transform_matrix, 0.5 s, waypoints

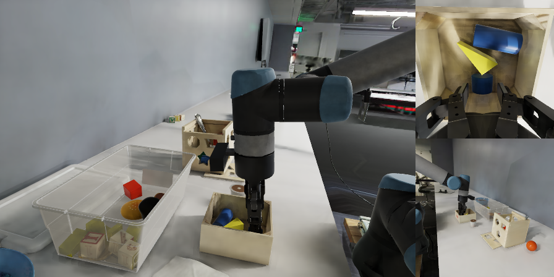R 310 119 44, -14 -4 -99, 7 -100 3, 43. Camera 302 620 361, 23 -93 -29, -96 -26 7
matrix: 0.987 0.074 -0.140 0.310 0.069 -0.997 -0.041 0.119 -0.143 0.031 -0.989 0.044; gripper: 0.043

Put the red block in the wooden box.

matrix: 0.941 -0.336 0.042 0.494 -0.334 -0.942 -0.041 0.093 0.053 0.024 -0.998 0.162; gripper: 0.049
